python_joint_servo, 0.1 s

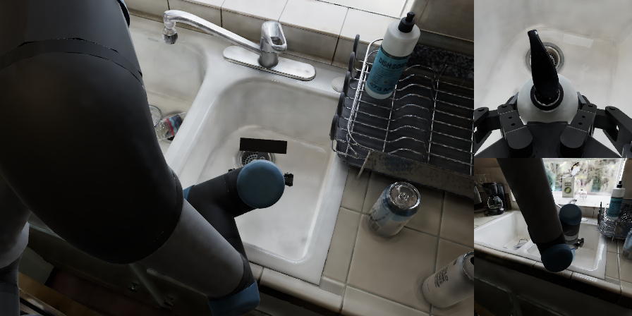R joints -233 -54 129 -179 -61 -64, 505 -245 -47, 51 13 -85, 26 -97 0, 63. Camera 65 -348 758, 49 18 -85, 34 -94 0
arm.servo_j([-4.063, -0.936, 2.245, -3.117, -1.060, -1.120])
arm.gripper.move(0.063)

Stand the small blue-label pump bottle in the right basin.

arm.servo_j([-4.065, -0.830, 2.231, -3.206, -1.058, -1.123])
arm.gripper.move(0.023)
